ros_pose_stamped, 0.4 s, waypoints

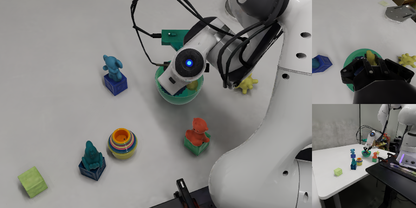R 596 -107 87, 55 -27 -79, -42 -91 2, 33. Camera -180 300 1135, 53 -21 -82, -37 -93 0
pose: {position: {x: 0.5955, y: -0.1065, z: 0.0872}, orientation: {x: 0.924, y: -0.201, z: 0.316, w: 0.077}}
gripper: {position: 0.0329}

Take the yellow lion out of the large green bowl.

pose: {position: {x: 0.5881, y: -0.1025, z: 0.1082}, orientation: {x: 0.925, y: -0.201, z: 0.314, w: 0.077}}
gripper: {position: 0.0000}
